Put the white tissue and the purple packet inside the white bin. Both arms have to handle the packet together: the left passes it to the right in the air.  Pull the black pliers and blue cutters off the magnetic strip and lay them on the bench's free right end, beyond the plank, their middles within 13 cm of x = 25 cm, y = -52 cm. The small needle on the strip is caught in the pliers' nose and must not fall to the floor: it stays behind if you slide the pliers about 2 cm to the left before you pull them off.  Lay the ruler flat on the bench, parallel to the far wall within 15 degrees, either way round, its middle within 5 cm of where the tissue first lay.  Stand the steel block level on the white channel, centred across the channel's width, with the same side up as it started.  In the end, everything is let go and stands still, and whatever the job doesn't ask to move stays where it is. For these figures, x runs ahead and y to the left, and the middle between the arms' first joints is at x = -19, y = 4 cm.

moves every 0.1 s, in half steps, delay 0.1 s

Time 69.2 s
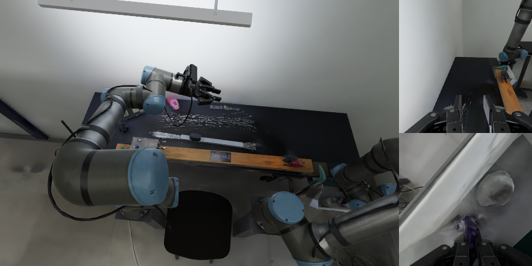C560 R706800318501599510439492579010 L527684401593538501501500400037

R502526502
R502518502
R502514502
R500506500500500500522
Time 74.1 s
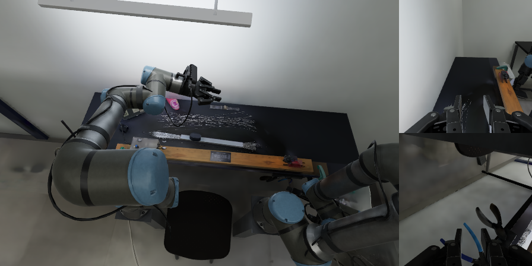C560 R619771325444562554429430506031 L527684401593538501501500400037

hold
R492508505
R487518507500502498500
R481522510
R481522510
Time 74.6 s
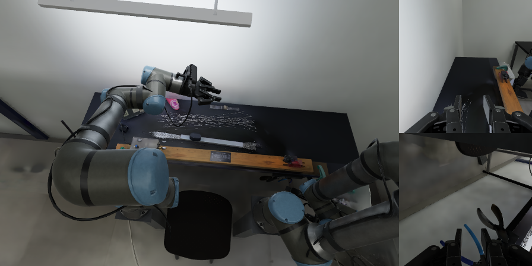C560 R618772326444562555428431506031 L527684401593538501501500400037

R481522512
R481522510
R483520514500500498500
R483520516
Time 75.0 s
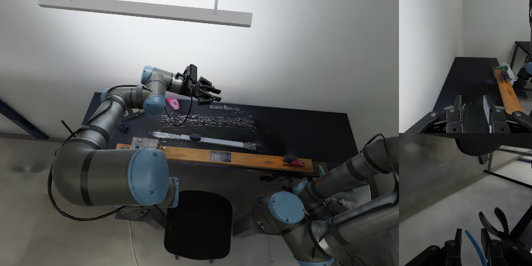C560 R615777328445563555428431506031 L527684401593538501501500400037

R487514513
R489510515
R492508519
R490512525
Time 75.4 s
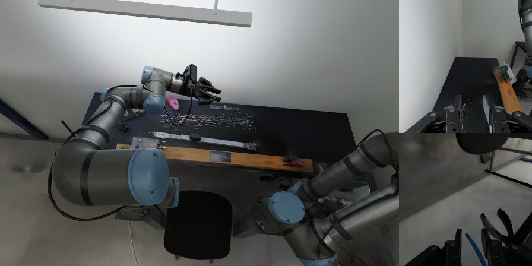C560 R613779331446563555427432506031 L527684401593538501501500400037

R492512525
R493510527
R493510529
R494508523
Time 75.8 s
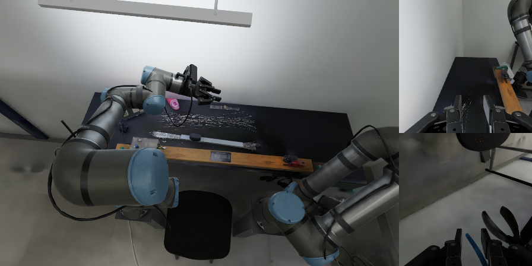C560 R612781335446563555427432506031 L527684401593538501501500400037

R498506516
R499504508
R498502504
R498502502500500500469
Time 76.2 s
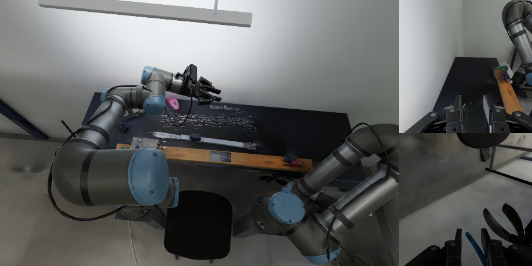C560 R611782338446563555427432506031 L527684401593538501501500400037

R500500500500500500469
R498500500500500500470
R500500500500500500485
R500500500502500500493
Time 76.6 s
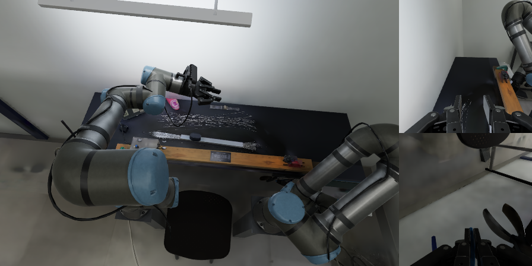C560 R611782338446563555427432506008 L527684401593538501501500400037

R500500500500500500493
R500500500500500500493
hold
hold
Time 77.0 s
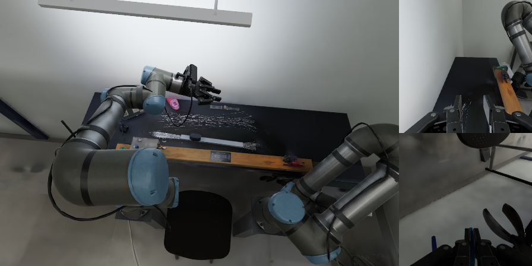C560 R611782338446563555427432506007 L527684401593538501501500400037

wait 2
R501500494
R501500488
R504498478
R505496471
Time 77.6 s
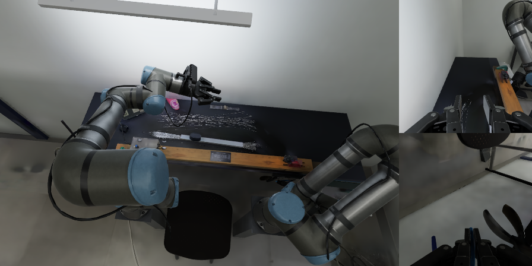C560 R611782337446563555427432506007 L527684401593538501501500400037

R509492469
R509490469
R508492477
R522464476
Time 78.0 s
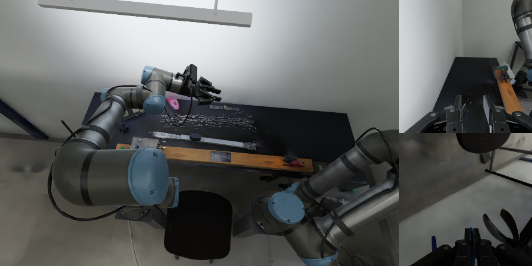C560 R613781332446563555427432506007 L527684401593538501501500400037

R521464484
R540432476
R540424474
R555394470
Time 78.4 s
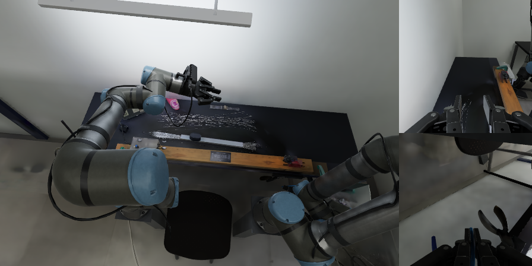C560 R617773328445563555428431506007 L527684401593538501501500400037

R550390477
R545390484
R539390492498502500493
R536394496494502503493
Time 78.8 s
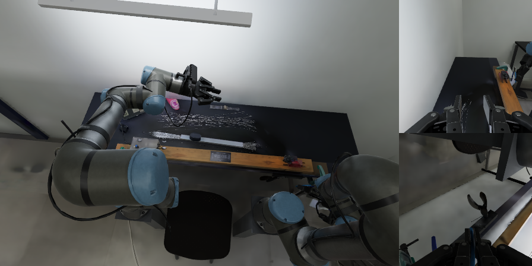C560 R625754324445563555427432506007 L527684401593538501501500400037

R531404505486504505493
R529410509481506508493
R522422516473510511493
R522426516469510511493
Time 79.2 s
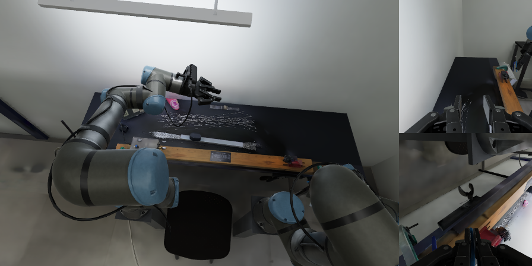C560 R631736324445566551430430515007 L527684401593538501501500400037

R518432520465512513493
R518432520465512513493
R516434523463512516493
R516434523463512514493
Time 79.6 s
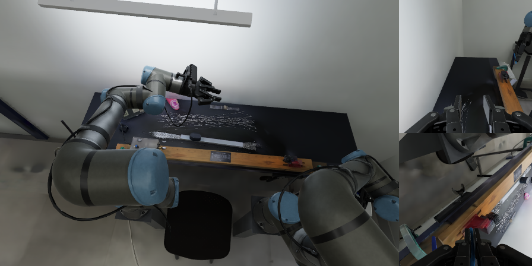C560 R634724328442571541438430534007 L527684401593538501501500400037

R512458515477508508493
R505482506490504503493
hold
hold
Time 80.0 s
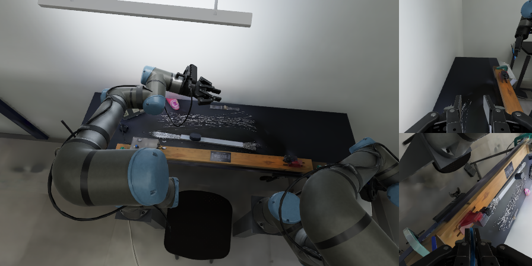C560 R636717330440573534443432546007 L527684401593538501501500400037

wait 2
R505500506496500502493
R516498519489504509493
R536496541479508516493
R554498563468514523493
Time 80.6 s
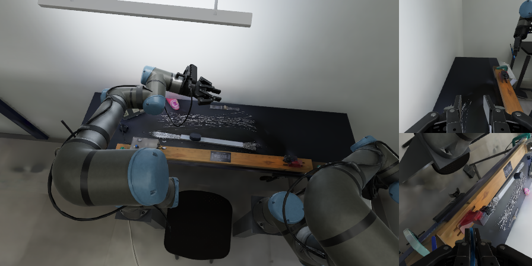C560 R638717332438572532446432549007 L527684401593538501501500400037

R566506584459516528493
R572518601449518531493
R574536615443518532493
R571554626436518528493
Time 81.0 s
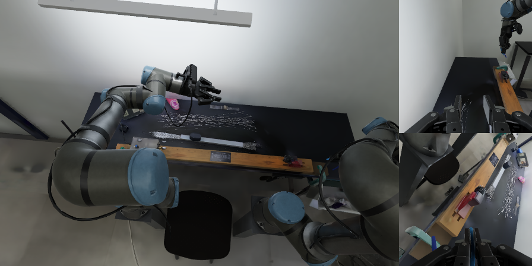C560 R649718347429567520464440571007 L527684401593538501501500400037

R563572630434518527493
R551586632434516523493
R536594623437514518493
R523596608441512514493
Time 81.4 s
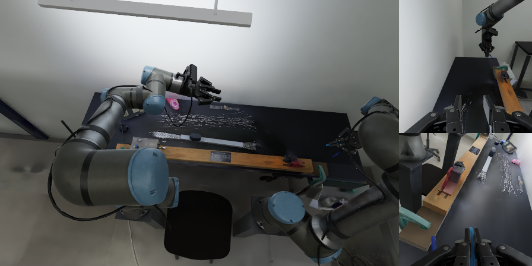C560 R660731370420560503480469593007 L527684401593538501501500400037

R513590587449510509493
R506574566460506506493
R500548540476502504493
R500522518490502503493
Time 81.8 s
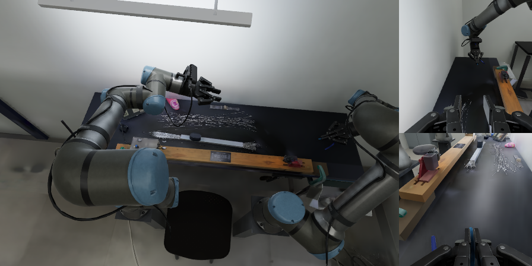C560 R663746385416554490487497599007 L527684401593538501501500400037

R498506504
hold
hold
hold
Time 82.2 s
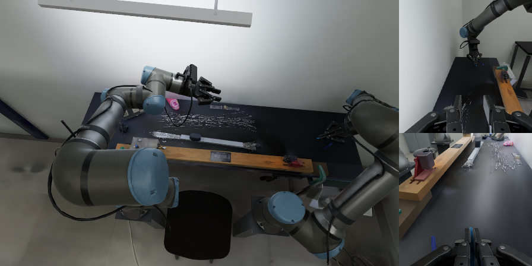C560 R662748387416553490488500599007 L527684401593538501501500400037

R500512500
R500524500
R500534500
R500534500
R500526500
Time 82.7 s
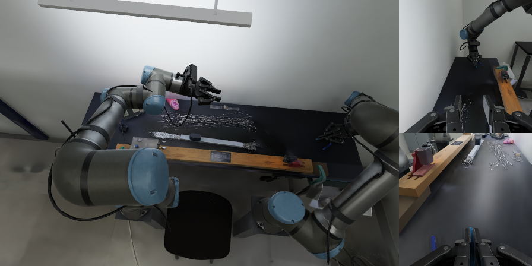C560 R663751387416553490488499599007 L527684401593538501501500400037

R500520500
R500510498498500500519
R500506498498500500519
R498502498498498500519
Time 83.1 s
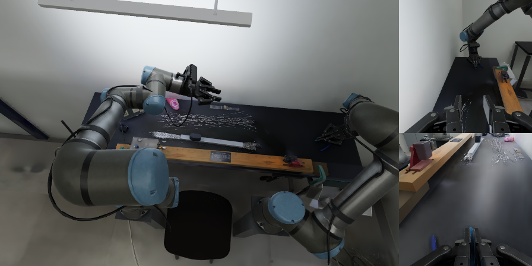C560 R663754387416553490488500599012 L527684401593538501501500400037

R500502500500498500509
hold
hold
hold
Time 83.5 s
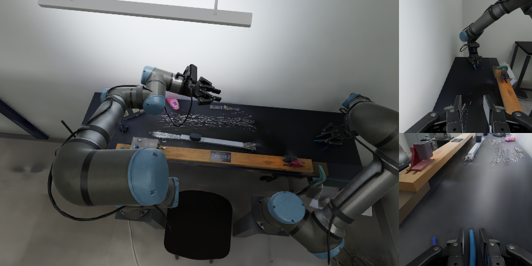C560 R663755387416553489487500599026 L527684401593538501501500400037

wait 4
R500488500
R500476500
R505434493500502496500
R511402489501502494500
R527388469502504484500
R540398456502506478500
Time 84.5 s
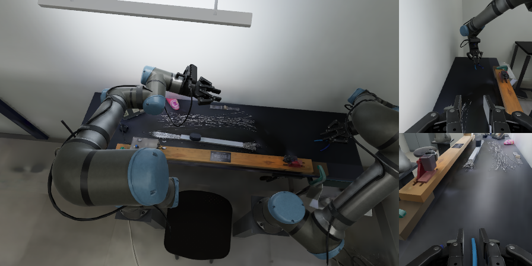C560 R664743385417555490488500599026 L527684401593538501501500400037

R550404441501508472500
R554406438501508472500
R554408436501506470500
R554408436503508470500
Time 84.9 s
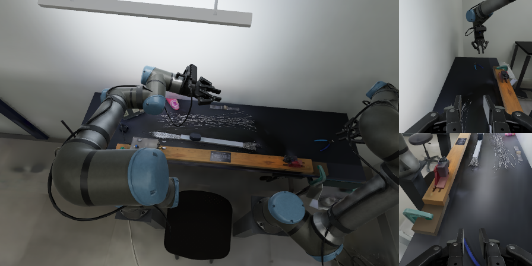C560 R673726375427568493492501600026 L527684401593538501501500400037

R554406436503508470500
R554408434503508470500
R556406436501508470500
R556406436501508470500
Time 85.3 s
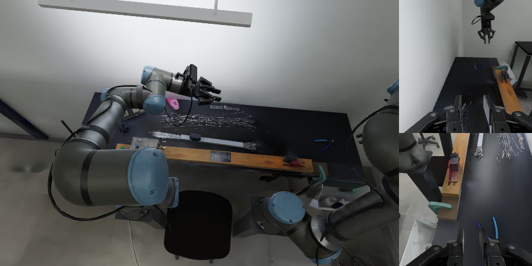C560 R683710364441581498497500600026 L527684401593538501501500400037

R536438460502506480500
R514472483501502492500
hold
hold
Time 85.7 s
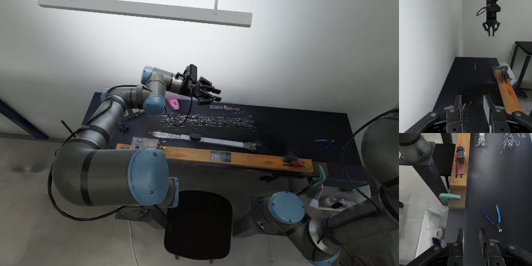C560 R689700357450587500499500600026 L527684401593538501501500400037

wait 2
L506502495500502498500
L521502484497504492500
L541500466491508487500
L563500446484512479500
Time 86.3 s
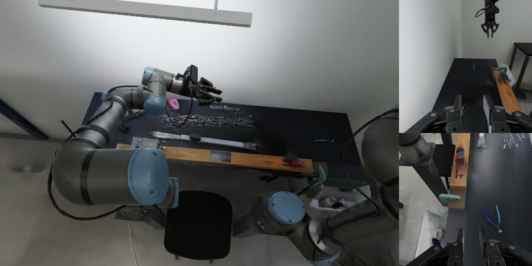C560 R689700358450586500499500600026 L529684400594535499500499400037

L578498430479514472500
L588498413475516466500
L591494399468516463500
L591492387464518459500
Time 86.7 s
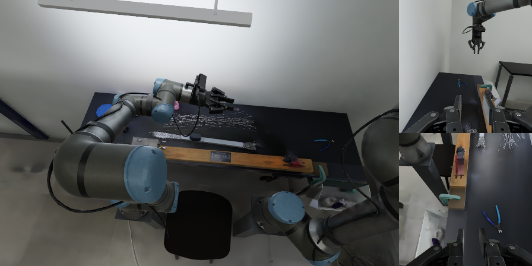C560 R689700358450586500499500600026 L542684387598517487490487401037

L587492379458518458500
L580490378454516458500
L568494377448514461500
L557498380444510461500
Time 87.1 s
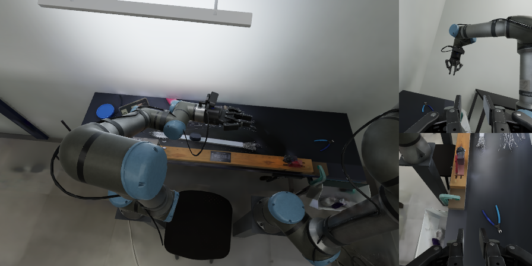C560 R689700358450586500499500600026 L558682365596487477473466410037

L543506383440508466500
L529514391439506470500
L516526400438502478500
L505538411438500482500
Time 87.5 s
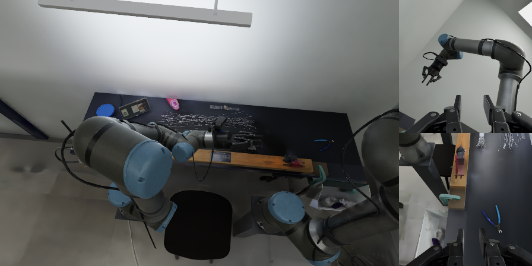C560 R689700358450586500499500600026 L565683345590459483460443429037

L496548420441496488500
L485560427443494494500
L477566434448492499500
L470572441452492503500
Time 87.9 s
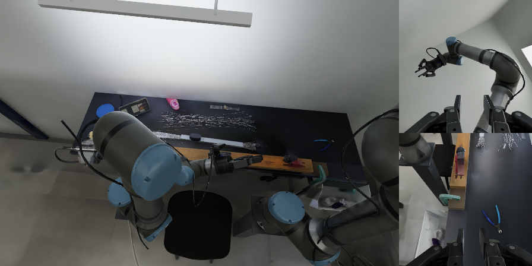C560 R689700358450586500499500600026 L564692331586450502457423452037

L465574449456490504500
L459572456463490508500
L460566464469490509500
L461558470475492510500
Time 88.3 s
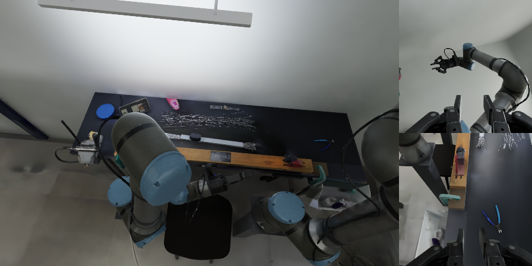C560 R689700358450586500499500600026 L557705322587455520462412472037

L465550475479492508500
L472538483485494508500
L483524488490496505500
L493510495
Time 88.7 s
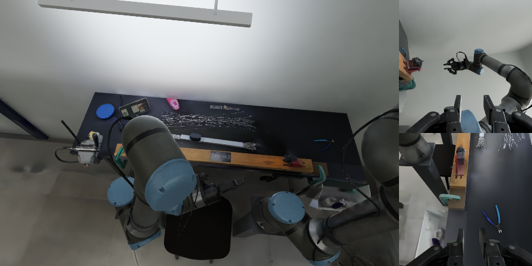C560 R689700358450586500499500600026 L552713318588463529467407481037

L498502496
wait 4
L504500504
L517506514498498496500
L537516529495498492500
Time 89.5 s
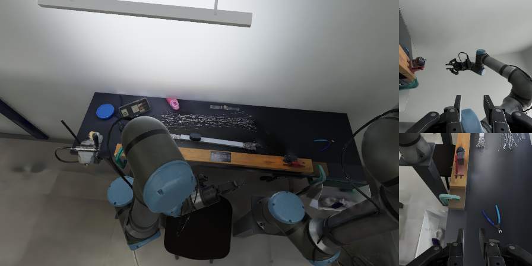C560 R689700358450586500499500600026 L551714318588464530468407482037

L554528541491496489500
L565542548488496485500
L573560551484494481500
L577582551482494480500
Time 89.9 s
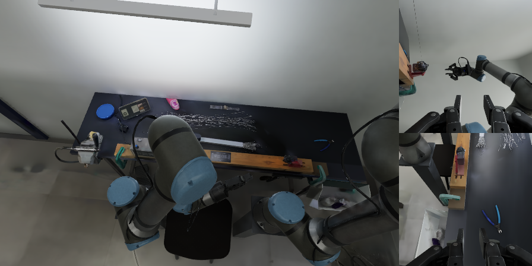C560 R689700358450586500499500600026 L561719325584459535461409486037

L575600545480494478500
L564618538480494476500
L551636527478494476500
L536650519478494476500
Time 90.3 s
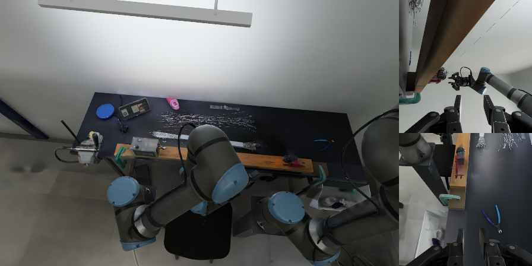C560 R689700358450586500499500600026 L574737333576452543448414495037

L519656510478496476500
L502658502480496476500
L487650495480498478500
L477636492482498482500
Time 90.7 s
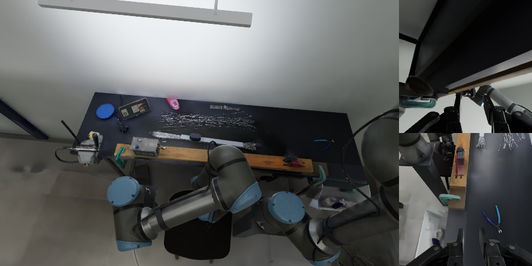C560 R689700358450586500499500600026 L577764335567447552436423505037

L471616493484500483500
L473590493489498487500
L481556494493500493500
L492526497
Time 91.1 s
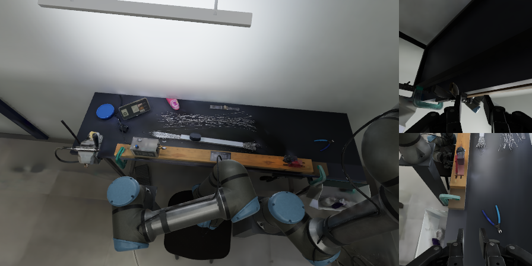C560 R689700358450586500499500600026 L573783334561446558428431511037

L498508500
hold
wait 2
L510500501500500498500
L522496502
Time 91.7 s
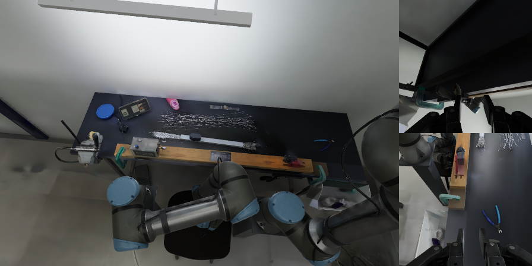C560 R689700358450586500499500600026 L572785333561446558428431511037

L526494501500500496500
L528492501502500496500
L528490501501500494500
L526490501
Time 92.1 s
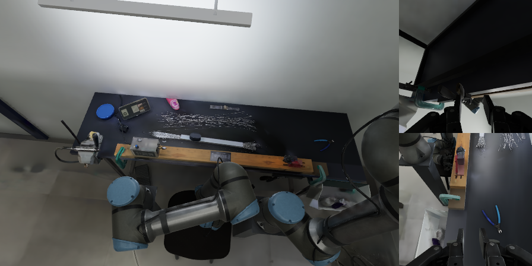C560 R689700358450586500499500600026 L577784334560444558427433511037

L524490502
L528488503502500496500
L522488502
L522488504
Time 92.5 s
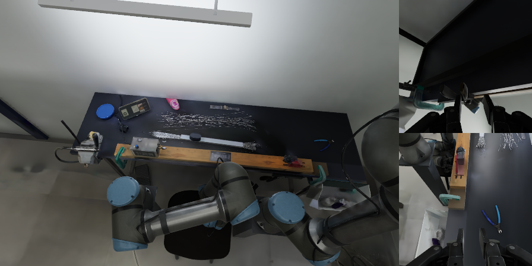C560 R689700358450586500499500600026 L581783334559443557425434511037

L521488508
L525482512
L524480516500500498500
L520478516
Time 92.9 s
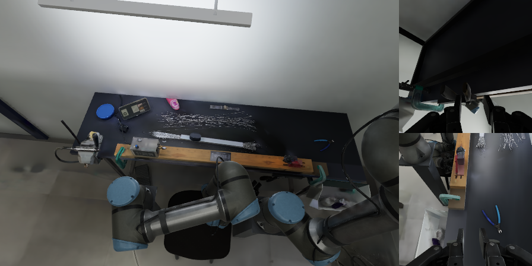C560 R689700358450586500499500600026 L585781336558442557425435510037

L520478518
L518478516
L520480518
L520478518
